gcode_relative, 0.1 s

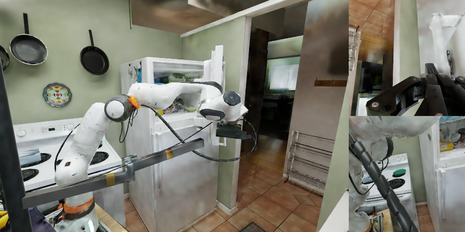R 647 -453 307, 73 27 -63, -33 94 2, 0. Camera -257 -764 587, 77 60 -20, 62 -79 0

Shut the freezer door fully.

G91 G1 X-5.3 Y13.5 Z-0.3 A0.0 B0.1 C-0.5 S0.0
